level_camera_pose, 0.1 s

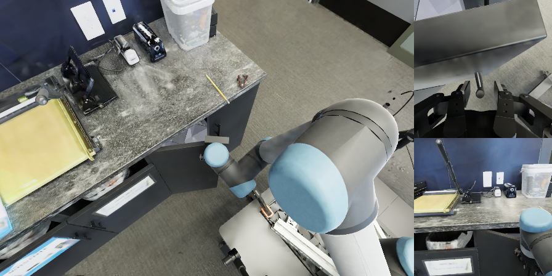R 37 906 348, 3 95 31, 100 -1 -8, 35. Camera 1147, 0 89 45, 100 0 0
R509727337503595531600499492035

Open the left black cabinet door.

R509726337503595531600500492035
